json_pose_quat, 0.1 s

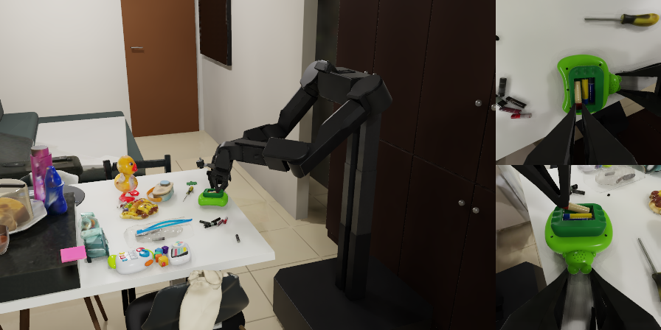R 520 -110 16, 36 72 -59, 89 -45 -1, 34. L 540 -13 75, 17 -14 -98, -48 -88 4, 9. Camera 1034 1684 820, -32 -88 -34, -94 34 0
{"right": {"position": [0.520, -0.110, 0.016], "rotation": [0.239, -0.762, -0.464, -0.384], "gripper": 0.034}, "left": {"position": [0.540, -0.013, 0.075], "rotation": [0.045, 0.964, -0.242, 0.101], "gripper": 0.009}}

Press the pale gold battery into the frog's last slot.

{"right": {"position": [0.520, -0.110, 0.015], "gripper": 0.022}, "left": {"position": [0.541, -0.015, 0.070], "rotation": [0.051, 0.961, -0.243, 0.118], "gripper": 0.000}}
